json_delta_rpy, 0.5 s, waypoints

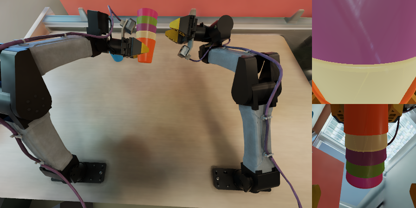R 521 -28 233, -4 99 13, -63 -13 76, 93. L 450 69 194, 5 -98 -19, -62 -18 76, 66. Camera 55 5 559, 41 3 -91, 4 -100 -1

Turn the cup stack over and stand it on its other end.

{"right": {"position": {"x": 1.6, "y": 59.3, "z": 13.6}, "rotation": {"roll": 3.2, "pitch": 2.9, "yaw": 0.0}}, "left": {"position": {"x": -0.8, "y": -0.2, "z": 0.7}, "rotation": {"roll": 0.2, "pitch": 0.2, "yaw": -0.1}, "grip": 0.65}}
